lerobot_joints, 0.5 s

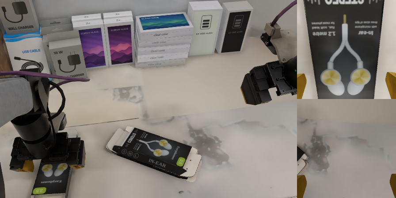R joints -13 67 67 -62 -6 -12, 271 -274 216, 48 -1 -88, 1 -100 2, 93. L joints -6 101 66 -51 1 5, 319 193 51, 6 -3 -100, -19 -98 2, 92. Camera -77 76 620, 68 -18 -71, -25 -97 0
{"right_j1.pos": -12.7, "right_j2.pos": 67.3, "right_j3.pos": 67.3, "right_j4.pos": -62.0, "right_j5.pos": -5.6, "right_j6.pos": -12.2, "right_grip.pos": 100, "left_j1.pos": -6.2, "left_j2.pos": 101.4, "left_j3.pos": 66.2, "left_j4.pos": -51.2, "left_j5.pos": 1.3, "left_j6.pos": 4.8, "left_grip.pos": 99}

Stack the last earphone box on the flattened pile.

{"right_j1.pos": -12.7, "right_j2.pos": 67.3, "right_j3.pos": 67.3, "right_j4.pos": -62.0, "right_j5.pos": -5.6, "right_j6.pos": -12.2, "right_grip.pos": 100, "left_j1.pos": -6.2, "left_j2.pos": 102.7, "left_j3.pos": 64.9, "left_j4.pos": -49.1, "left_j5.pos": 1.3, "left_j6.pos": 5.3, "left_grip.pos": 100}
